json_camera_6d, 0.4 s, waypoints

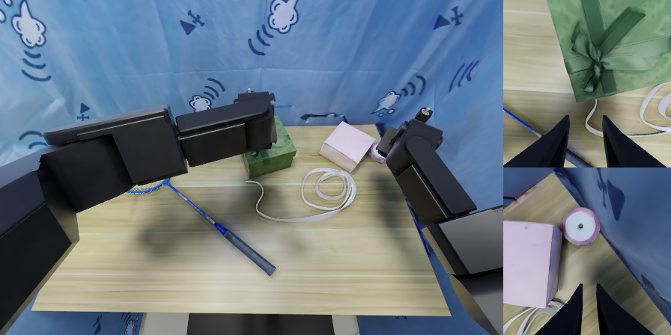R 393 -35 626, 28 17 95, 80 50 -33, 14. L 5 -51 590, 0 38 93, 100 -7 2, 35. Base. Camera 636, -1 -53 -85
{"right": {"position": [0.393, -0.035, 0.626], "rotation": [0.530, -0.848, -0.009, 0.800, 0.503, -0.326], "gripper": 0.014}, "left": {"position": [0.005, -0.051, 0.590], "rotation": [-0.078, -0.924, 0.375, 0.997, -0.074, 0.025], "gripper": 0.035}, "base": [0.000, 0.000, 0.000]}

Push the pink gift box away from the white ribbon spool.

{"right": {"position": [0.393, -0.036, 0.626], "rotation": [0.526, -0.850, -0.016, 0.800, 0.501, -0.329], "gripper": 0.015}, "left": {"position": [0.005, -0.052, 0.590], "rotation": [-0.080, -0.924, 0.375, 0.997, -0.075, 0.028], "gripper": 0.036}, "base": [0.019, -0.003, 0.000]}
